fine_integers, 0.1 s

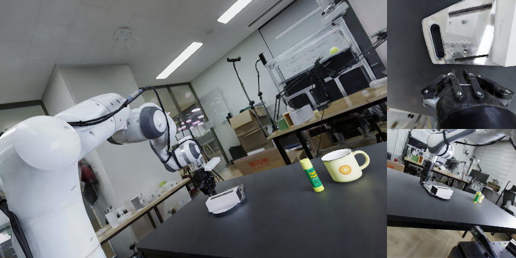R 701 337 35, 5 2 -100, -97 -23 -5, 26. Camera -54 -478 339, 72 69 6, 64 -63 -44
70071,33659,3452,-24268,19194,-429,2639

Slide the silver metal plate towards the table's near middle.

70634,33954,1819,-24139,19040,-542,2604
